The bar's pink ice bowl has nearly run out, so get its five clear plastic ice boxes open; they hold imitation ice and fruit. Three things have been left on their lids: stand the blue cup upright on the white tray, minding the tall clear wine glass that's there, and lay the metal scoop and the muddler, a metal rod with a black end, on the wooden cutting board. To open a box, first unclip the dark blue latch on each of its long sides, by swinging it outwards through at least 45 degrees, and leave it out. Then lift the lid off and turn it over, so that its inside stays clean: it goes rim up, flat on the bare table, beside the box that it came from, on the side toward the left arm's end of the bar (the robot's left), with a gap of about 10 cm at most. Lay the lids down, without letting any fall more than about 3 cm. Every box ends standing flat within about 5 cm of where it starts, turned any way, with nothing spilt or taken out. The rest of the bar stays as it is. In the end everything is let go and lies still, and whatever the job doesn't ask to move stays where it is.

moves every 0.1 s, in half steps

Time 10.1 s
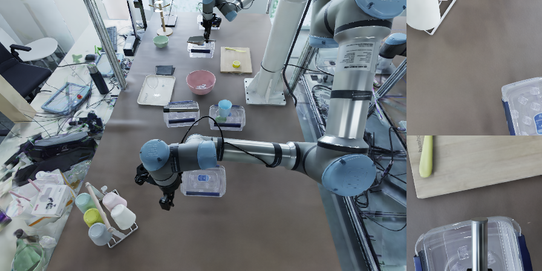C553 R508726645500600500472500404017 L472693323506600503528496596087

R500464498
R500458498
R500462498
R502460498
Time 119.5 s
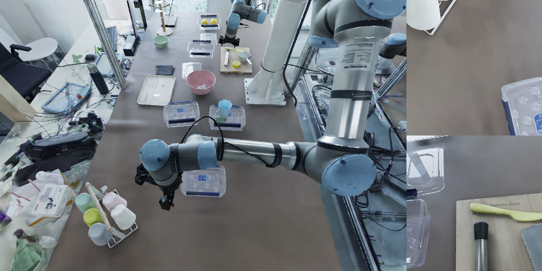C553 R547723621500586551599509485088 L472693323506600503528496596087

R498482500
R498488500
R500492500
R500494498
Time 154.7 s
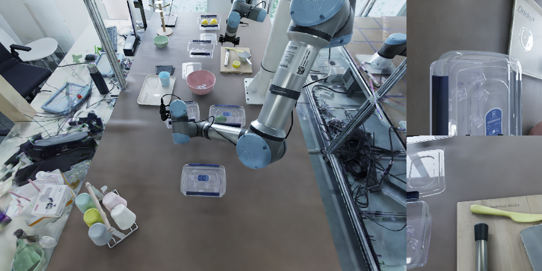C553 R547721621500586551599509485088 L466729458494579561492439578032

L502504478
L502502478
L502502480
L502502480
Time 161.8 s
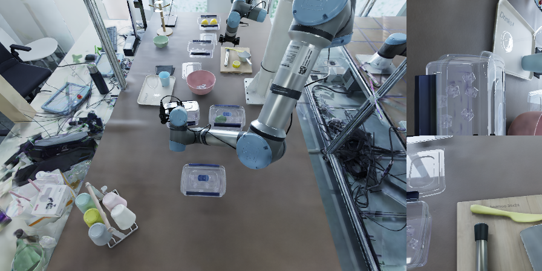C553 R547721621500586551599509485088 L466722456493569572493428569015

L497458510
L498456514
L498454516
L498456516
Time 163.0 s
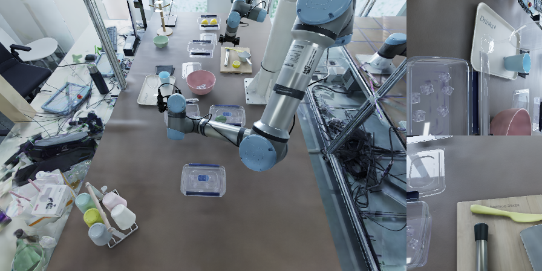C553 R547721621500586551599509485088 L466706461493569572493428569011

L498452502
L498450502
L498456502
L498456502
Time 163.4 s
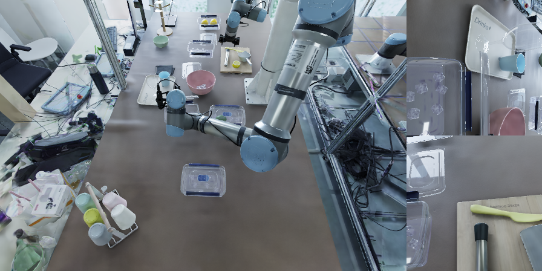C553 R547721621500586551599509485088 L466701461493569572493428569011

L498456502
L500462500
L500466500
L500468500
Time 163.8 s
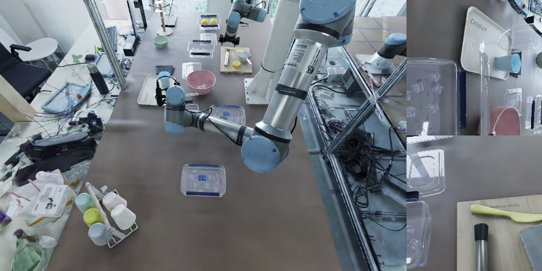C553 R547721621500586551599509485088 L466696462493569572493428569011

L498474500
L498480500
L498486498
L500490498
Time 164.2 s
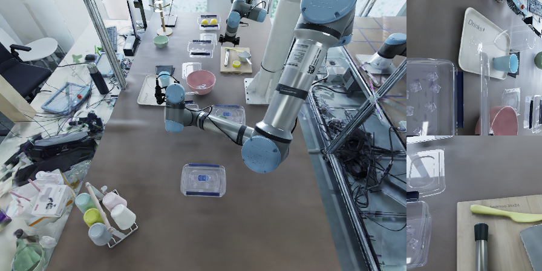C553 R547721621500586551599509485088 L466694462493569572493428569011

L500494498
L500496500
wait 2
L499496492499502506490
L498494484498504514490
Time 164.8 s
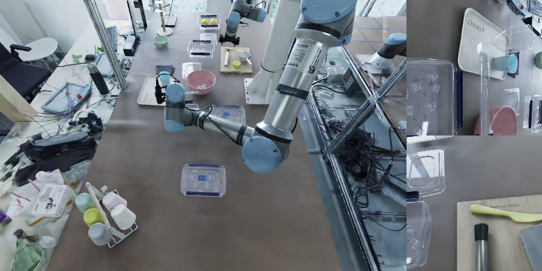C553 R547721621500586551599509485088 L466693461492569572494428569011

L497492474497510526490
L496490464496512537490
L497492470497512532490
L498492466496512537490
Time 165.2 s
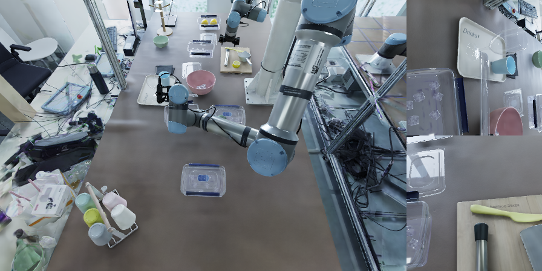C553 R547721621500586551599509485088 L465692458487569571505429570011

L498492464494514541490
L498492460491516545490
L499494456489516549490
L499496454487516550490
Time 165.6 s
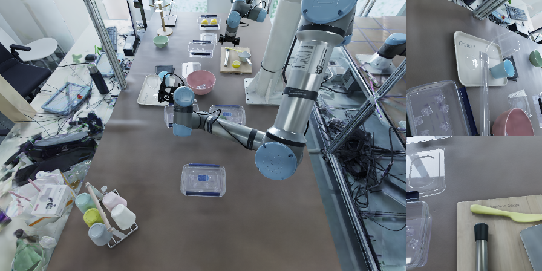C553 R547721621500586551599509485088 L465691454480568570520433571011

L499498454485516550490
L499498454483518550490
L499498452481518550490
L499500452479518550490
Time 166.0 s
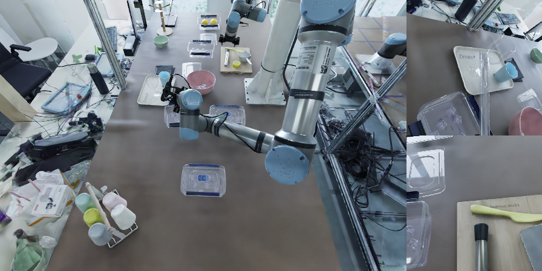C553 R547721621500586551599509485088 L465691448470567568538443573011

L499500452477518549490
L499502452475516549490
L499502452473516547490
L499502452473516547490
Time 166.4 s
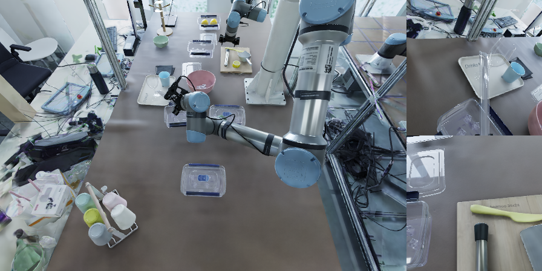C553 R547721621500586551599509485088 L464690441460566563555462575011

L501502452471516547490
L501500452469516546490
L501500452469516546490
L499500452466516544490
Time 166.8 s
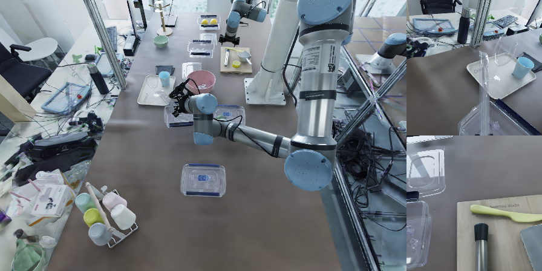C553 R547721621500586551599509485088 L464690435451565558565484574011

L499502452464516542490
L499502452462516540490
L499502452460516538490
L501502452458516537490
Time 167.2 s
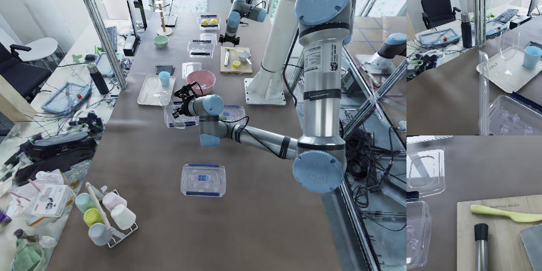C553 R547721621500586551599509485088 L464690429443564551571507570011

L501502452455514535490
L501502452455514533490
L499504450453514533490
L499506452453516529490
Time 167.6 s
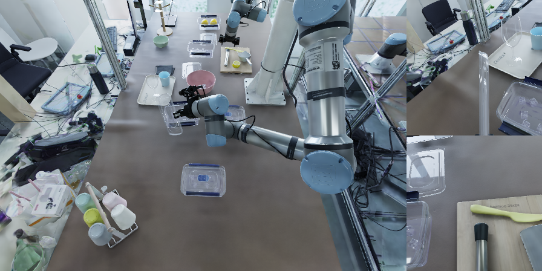C553 R547721621500586551599509485088 L464690423437564543572530563011

L499510452453516527490
L501514454452516525490
L501520454454514525490
L501526458454514523490
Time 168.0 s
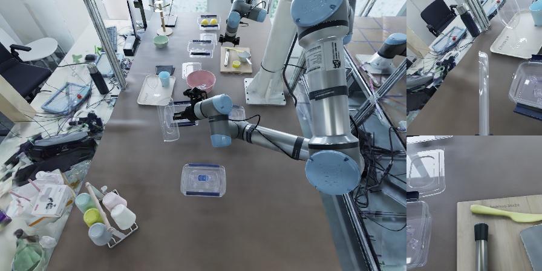C553 R547721621500586551599509485088 L464691418432565535572547552011

L500530460456512521490
L500534464458512519490
L501538468458512517490
L501540472461512514490
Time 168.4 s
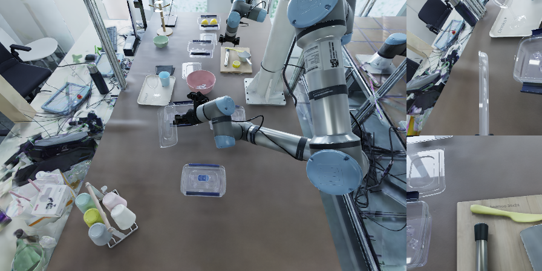C553 R547721621500586551599509485088 L464695413428564526569562537011

L501544476463512512490
L500546480465510510490
L500550482467510508490
L500550484467508508490
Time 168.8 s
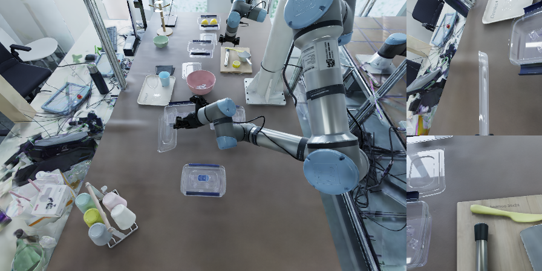C553 R547721621500586551599509485088 L464700410426564520567570524011

L500550486467508508490
L501550488468508505490
L499550490470508505490
L499552494472508505490
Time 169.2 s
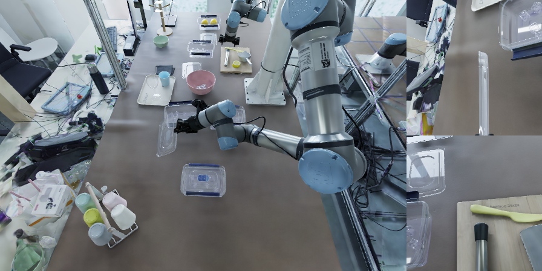C553 R547721621500586551599509485088 L464706408425564514566574512011

L499552494474508505490
L500552496474508503490
L500552498476508503490
L500552498480506502490
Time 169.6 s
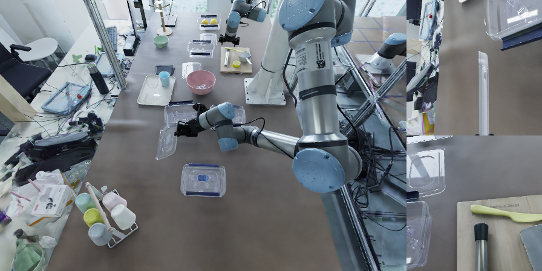C553 R547721621500586551599509485088 L464712408424564509565576502011

L500552500484504502490
L500552500488504501490
L500550500490502501490
L500552500492502501490
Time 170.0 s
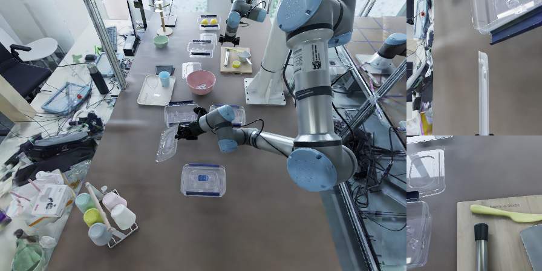C553 R547721621500586551599509485088 L464718407424564506564576497011

L500550502
L500552502
L500550502
L504550504
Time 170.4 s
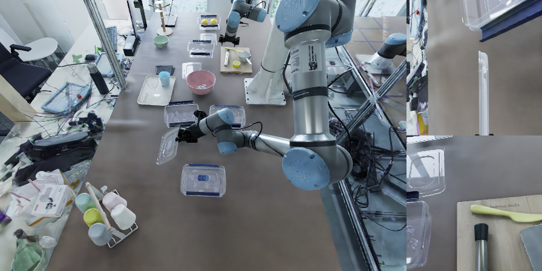C553 R547721621500586551599509485088 L463723407424564505564576495011

L506550503
L512548503
L516548502
L520546502
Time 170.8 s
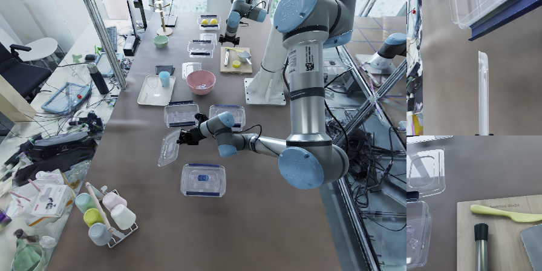C553 R547721621500586551599509485088 L464729407424564505564577495011

L522546502
L522546502
L520548502
L518548502
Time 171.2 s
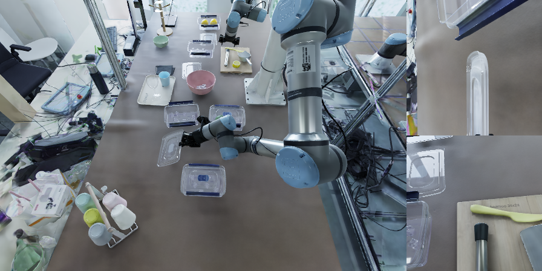C553 R547721621500586551599509485088 L467735407424564505564577495010

L516548500
L514550500
L512550501
L510550503
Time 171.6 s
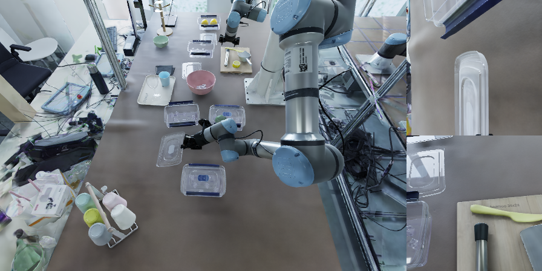C553 R547721621500586551599509485088 L469740407424564505564577495009

L508552503
L506552503
L506546503
L506532503500500500525
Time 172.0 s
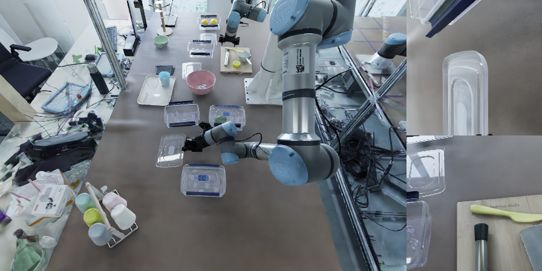C553 R547721621500586551599509485088 L470746407424564505564577495008

L506518503500500500525
L506506501500500500525
L508498501500500500525
L518494500500500500520
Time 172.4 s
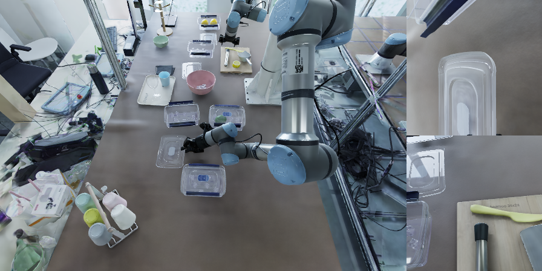C553 R547721621500586551599509485088 L470747407424564505564577495030

L528492499
L528482499
L526474499
L522464500
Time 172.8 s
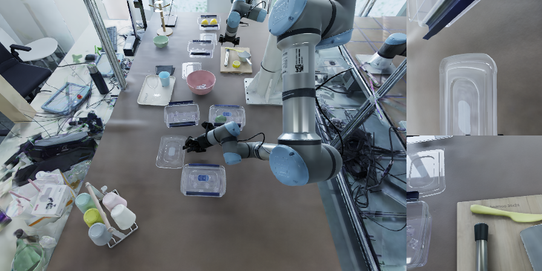C553 R547721621500586551599509485088 L473745407424564505564577496032

L516468500
L512464501
L508462501
L506458501
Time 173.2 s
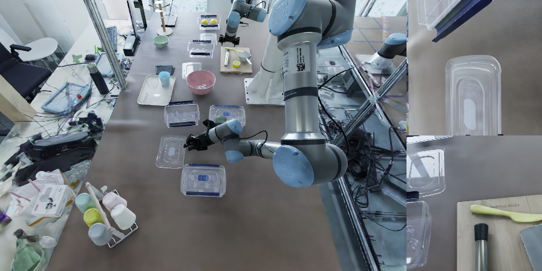C553 R547721621500586551599509485088 L475740407423564505564577496032

L504454500
L502452500
L502452500
L502462502
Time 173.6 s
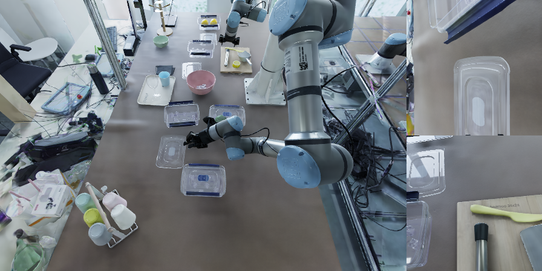C553 R547721621500586551599509485088 L475735407423564505564577496032

L504464504504504496500
L507464505505508491500
L509460509507510487500
L509458511508512485500
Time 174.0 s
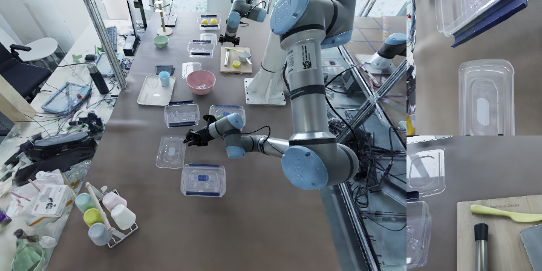C553 R547721621500586551599509485088 L475730407426566508566575495032

L511456513508512483500
L511456513508512483500
L511456513508514483500
L513454513508514485500
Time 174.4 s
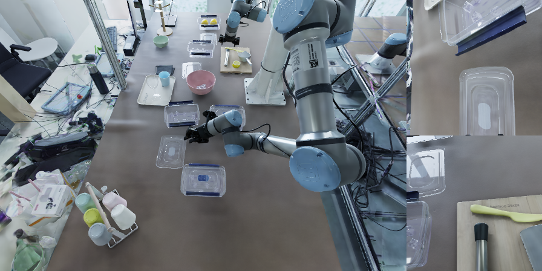C553 R547721621500586551599509485088 L476725409430570513571571495032

L513454513510514485500
L513454513510514485500
L513456513508512485500
L513456513508512485500
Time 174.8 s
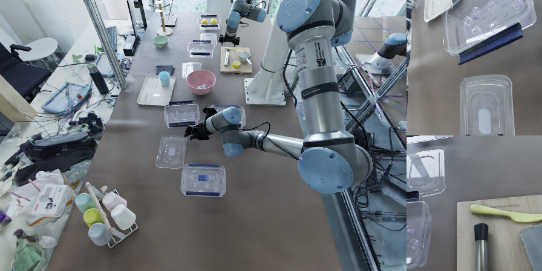C553 R547721621500586551599509485088 L478719410437574521575566493032

L513456513508512483500
L511462511508512485500
L511466511507510487500
L509470509507510489500
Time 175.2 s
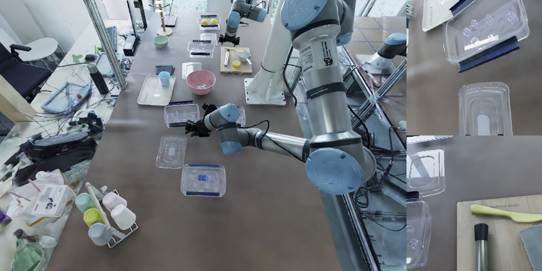C553 R547721621500586551599509485088 L479714412443578526579561492032

L507476509505508491500
L507482507503506494500
L505488506504504496500
L502492504
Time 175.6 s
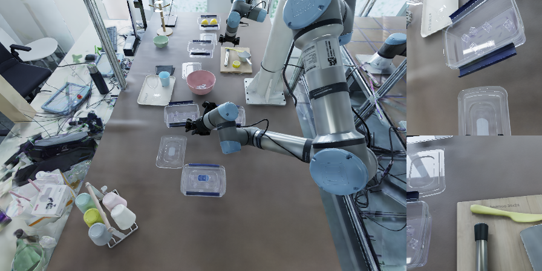C553 R547721621500586551599509485088 L480712412446579529580559491032

L500496504
hold
hold
hold
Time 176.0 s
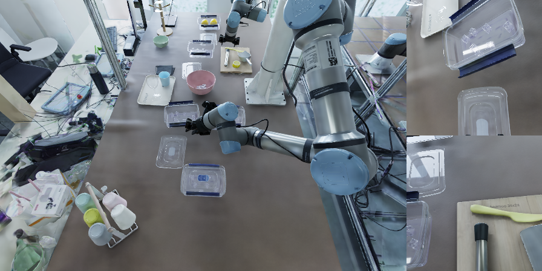C553 R547721621500586551599509485088 L480711412446579530581558491032

hold
L500500502525464485500
L500500500549426473500
L500502498574390458500
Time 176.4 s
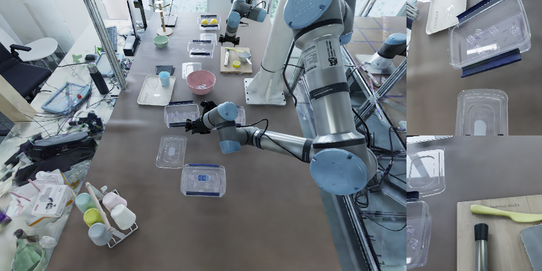C553 R547721621500586551599509485088 L480711413446579530584555506032

L500502498589368450500
L500500498597356445500
L500500498601350445500
L500502498604346443500
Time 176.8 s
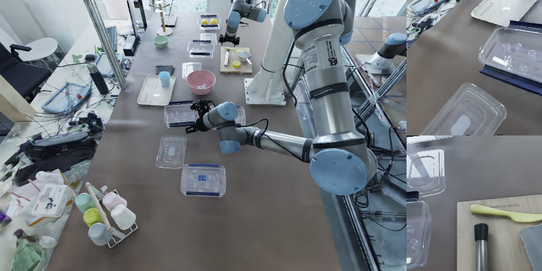C553 R547721621500586551599509485088 L480711413446579530572524565032

L500502498608340440500
L500500498585372453500
L500502498565406465500
L500502498542436477500
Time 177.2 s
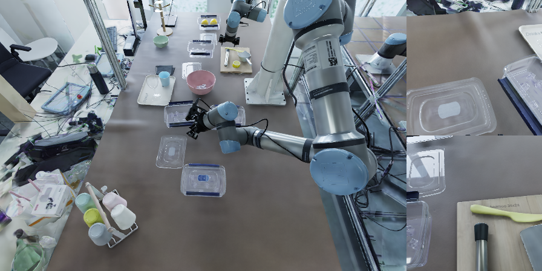C553 R547721621500586551599509485088 L480711413446579530530485594032

L500502498523464488500
L500502498511482493500
L502502498506492497500
hold
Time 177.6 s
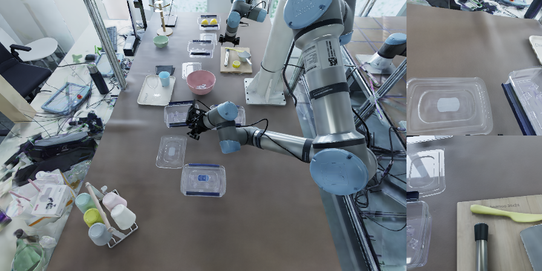C553 R547721621500586551599509485088 L480711413446579529519477596032

hold
hold
hold
hold
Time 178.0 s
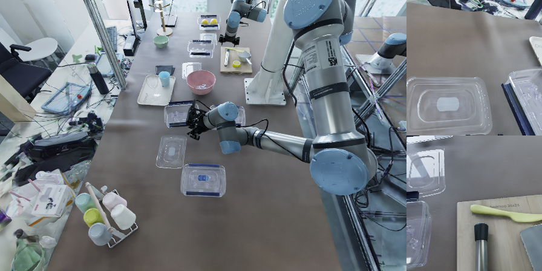C553 R547721621500586551599509485088 L480711413446579530518476595032

hold
hold
hold
L518510532505502493500
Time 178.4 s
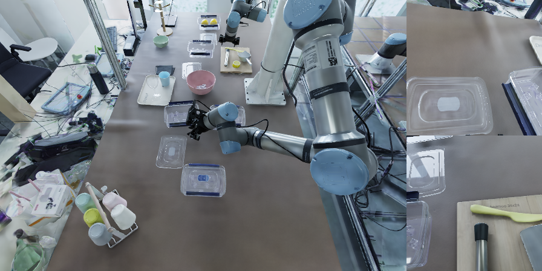C553 R547721621500586551599509485088 L480712412446579530519477595032

L564536610519508474500
L639566708537514448500
L632560695535514452500
L700568754545518431500
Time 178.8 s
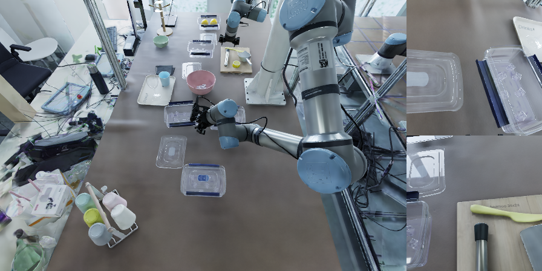C553 R547721621500586551599509485088 L492718430460582540518464591032

L662548694532514446500
L719546726537518432500
L673530669526514447500
L704522677528514439500
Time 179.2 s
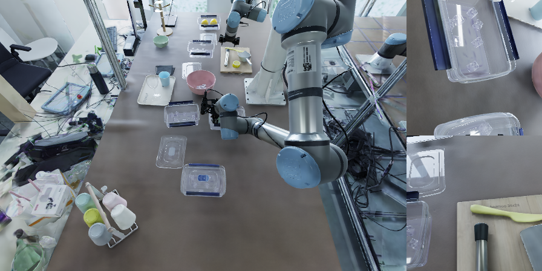C553 R547721621500586551599509485088 L514724455484582554513447584032

L683512649522512445500
L638506610516510458500
L592500573511506473500
L551498541506504483500
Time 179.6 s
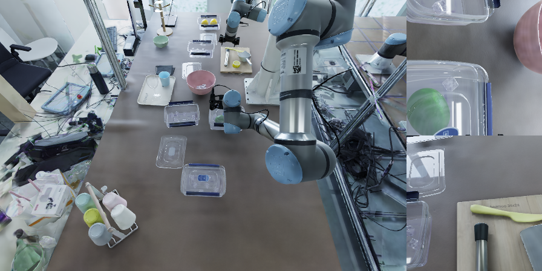C553 R547721621500586551599509485088 L532726469501580561506439579032

L526498521503502492500
L513498511
L507498507
L502498504
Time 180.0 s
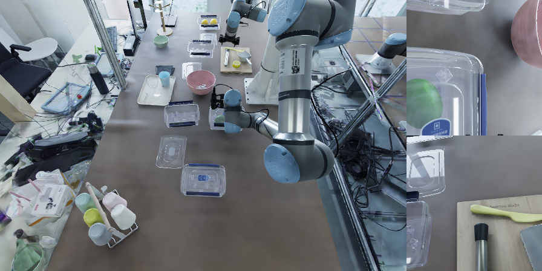C553 R547721621500586551599509485088 L535725471504579561505439579032

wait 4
L498504500
L498508502
L498512502
L498514502
